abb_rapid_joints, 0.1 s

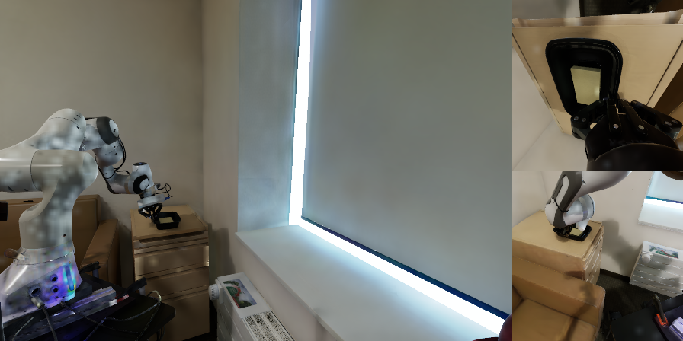R joints 44 60 -17 -83 24 157 -40, 685 368 36, 30 8 -95, -79 58 -19, 11. Camera -364 -818 519, 88 45 -13, 46 -89 2
MoveAbsJ [44.1,59.5,-17.3,-83.4,23.5,157.4,-40.0], vmax, fine, tool0;
g_MoveTo 11.3;

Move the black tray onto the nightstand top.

MoveAbsJ [43.9,60.6,-17.3,-82.0,23.6,158.0,-39.7], vmax, fine, tool0;
g_MoveTo 0.5;
